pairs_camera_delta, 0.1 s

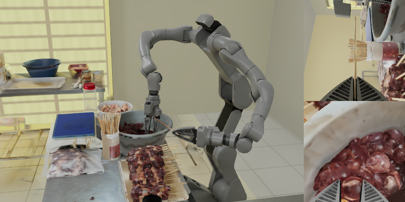R -4 197 1858, -6 98 18, -94 -12 33, 32. L 116 155 1558, -94 -11 33, 1 94 34, 2. Camera 905, 0 -94 -34

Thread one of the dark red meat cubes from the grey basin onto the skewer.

R: position x=+0 y=-18 z=-4 rotation rx=-0.1 ry=-0.2 rz=+0.1 grip=-2 | L: position x=+0 y=+0 z=+0 rotation rx=-0.1 ry=+0.0 rz=+0.1 grip=-2
